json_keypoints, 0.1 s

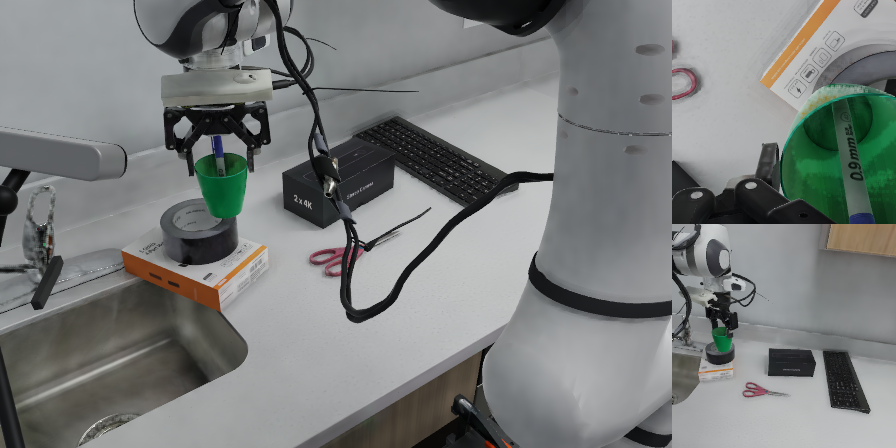R 601 42 180, 0 1 -100, 47 88 1, 77. Camera -166 416 645, 66 -50 -56, -61 -80 0
{"arm": {"points": [600.3, 41.5, 300.3, 577.7, -0.4, 179.8, 623.8, 85.3, 180.7]}}

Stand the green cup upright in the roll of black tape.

{"arm": {"points": [614.1, 54.9, 297.7, 600.6, 29.8, 177.7, 627.3, 80.5, 177.8]}}
